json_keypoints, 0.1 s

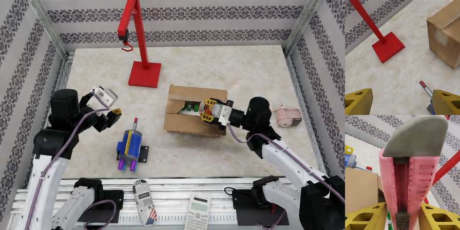R 261 -92 238, 41 91 -10, 78 -29 55, 29. L 247 217 290, 74 -41 -53, -62 -73 -30, 56. Camera -169 3 956, 49 2 -87, 0 -100 -2
{"right": {"points": [211.7, -200.8, 250.5, 241.2, -84.7, 224.9, 279.9, -99.1, 251.8]}, "left": {"points": [158.1, 267.2, 352.8, 223.7, 189.8, 278.4, 270.6, 245.1, 301.0]}}

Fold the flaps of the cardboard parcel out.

{"right": {"points": [227.0, -203.4, 284.1, 266.2, -90.7, 268.1, 281.8, -96.3, 279.3]}, "left": {"points": [157.7, 265.6, 353.0, 222.5, 187.2, 278.6, 270.5, 242.9, 301.6]}}
